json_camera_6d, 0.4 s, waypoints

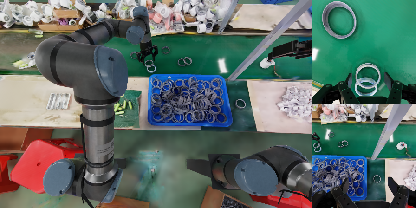R 414 -155 437, 0 -8 100, 100 -2 0, 88. L -49 -285 911, 9 53 84, 87 -46 20, 75. Camera 756, 0 -37 -93
{"right": {"position": [0.414, -0.155, 0.437], "rotation": [-0.020, -0.997, -0.077, 1.000, -0.020, -0.001], "gripper": 0.088}, "left": {"position": [-0.049, -0.285, 0.911], "rotation": [-0.489, -0.711, 0.505, 0.867, -0.457, 0.196], "gripper": 0.075}}

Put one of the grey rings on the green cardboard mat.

{"right": {"position": [0.414, -0.155, 0.437], "rotation": [-0.020, -0.997, -0.077, 1.000, -0.020, -0.001], "gripper": 0.088}, "left": {"position": [-0.049, -0.284, 0.911], "rotation": [-0.489, -0.714, 0.501, 0.869, -0.450, 0.206], "gripper": 0.034}}
